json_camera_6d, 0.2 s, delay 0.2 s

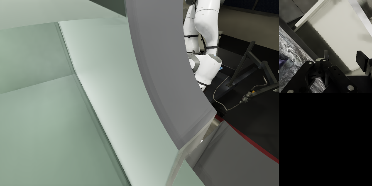R 264 115 835, -27 82 50, 96 29 4, 57. Camera 957, 0 -76 -66
{"arm": {"position": [0.264, 0.115, 0.835], "rotation": [0.114, -0.485, 0.867, 0.955, 0.294, 0.039], "gripper": 0.057}}

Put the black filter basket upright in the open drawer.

{"arm": {"position": [0.201, 0.069, 0.858], "rotation": [0.346, -0.383, 0.857, 0.874, 0.462, -0.147], "gripper": 0.057}}
